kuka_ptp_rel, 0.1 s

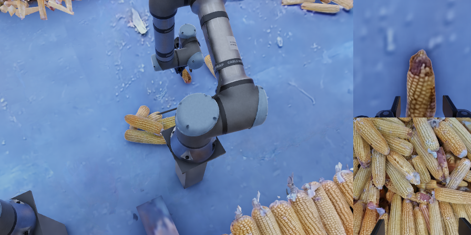R joints -73 -53 -112 -78 82 15, 368 -368 843, 46 -1 -89, 0 -100 1, 87. L joints 79 -165 -102 -3 90 -12, -495 541 47, 0 0 -100, 0 100 0, 54. Camera 327 82 1410, -40 20 -90, 44 90 0

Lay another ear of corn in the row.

R: GRIP(87.6)
L: PTP_REL {A1 0.44, A2 0.63, A3 -0.81, A4 0.15, A5 -0.04, A6 -7.89}
L: GRIP(70.6)
